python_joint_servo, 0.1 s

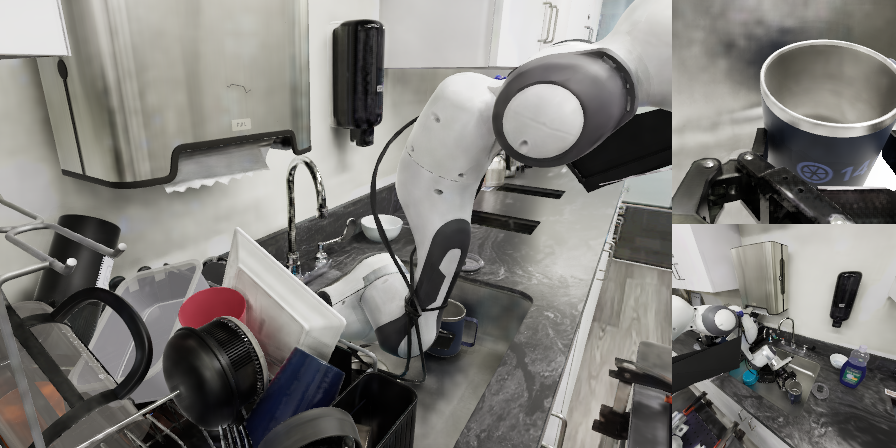R joints 6 70 -9 -87 -55 114 -28, 533 -226 57, -27 -85 -45, -95 32 -2, 84. Camera 239 553 589, 55 -76 -33, -81 -59 -1
arm.servo_j([0.108, 1.214, -0.165, -1.518, -0.967, 1.984, -0.485])
arm.gripper.move(0.084)

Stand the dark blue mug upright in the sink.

arm.servo_j([0.094, 1.228, -0.150, -1.503, -0.944, 1.962, -0.511])
arm.gripper.move(0.044)
